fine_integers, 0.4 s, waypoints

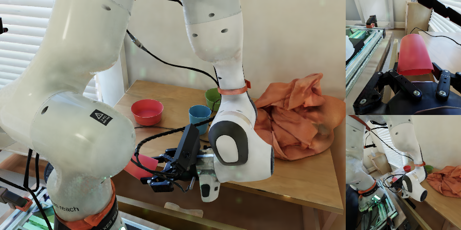R 226 -16 29, -9 92 -39, 99 10 2, 77. Camera -248 -289 630, 74 31 -60, 38 -93 0
22624,-1617,2904,-14029,-15750,-9485,7670

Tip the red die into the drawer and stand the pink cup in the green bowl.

22504,-1327,2685,-13662,-15033,-9719,3645
